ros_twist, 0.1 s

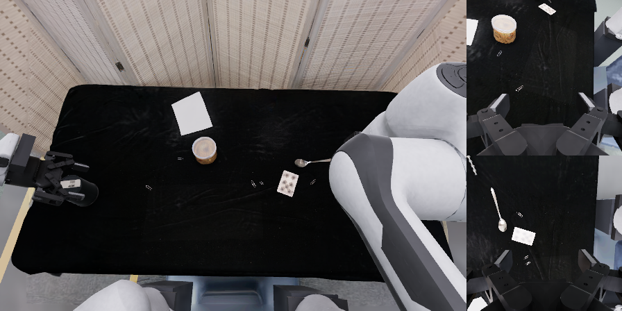R 327 -250 320, 0 1 -100, -100 3 0, 85. L 329 409 218, 3 -72 -69, -93 -27 25, 85. Camera 133 -9 861, 41 2 -91, 4 -100 -1

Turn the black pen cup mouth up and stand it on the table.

right_twist: {linear: {x: 0.000, y: 0.000, z: 0.000}, angular: {x: 0.00, y: 0.00, z: 0.00}}
right_gripper: {position: 0.085}
left_twist: {linear: {x: -0.061, y: 0.247, z: -0.111}, angular: {x: -0.62, y: -0.72, z: 0.83}}
left_gripper: {position: 0.085}
